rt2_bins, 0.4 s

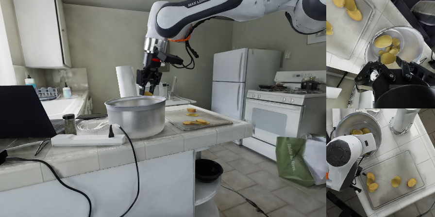R 762 218 162, 22 11 -97, -16 98 7, 59. Camera 219 692 243, 67 -71 -21, -73 -68 -3

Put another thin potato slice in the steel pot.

0 134 151 100 130 122 129 114
